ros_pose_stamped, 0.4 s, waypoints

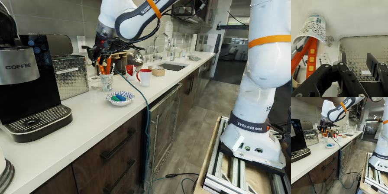R 696 149 199, 50 -4 -87, 6 100 -2, 40. Camera 86 637 351, 48 -77 -41, -84 -55 5
pose: {position: {x: 0.6961, y: 0.1495, z: 0.1989}, orientation: {x: 0.027, y: 0.966, z: -0.016, w: 0.258}}
gripper: {position: 0.0396}

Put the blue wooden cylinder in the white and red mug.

pose: {position: {x: 0.5514, y: 0.1064, z: 0.0806}, orientation: {x: 0.070, y: 0.974, z: -0.015, w: 0.214}}
